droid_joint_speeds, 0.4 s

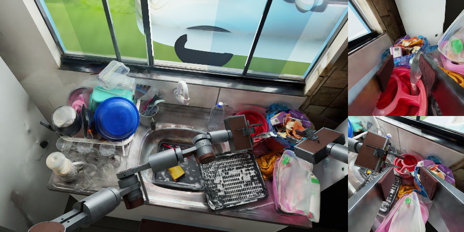R joints -36 24 58 -116 85 68 3, 538 -357 321, 58 49 -65, 64 -77 -1, 41. L joints -129 -111 153 -60 -29 19 22, 610 -259 204, 40 -89 -23, -89 -31 -33, 40. Camera -7 43 1299, 50 7 -86, 14 -99 0

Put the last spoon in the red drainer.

[0.00, 0.00, 0.00, 0.00, 0.00, 0.00, 0.00, 0.50, 0.33, 0.36, -0.18, -0.96, 0.66, 0.74, -0.38, 0.52]
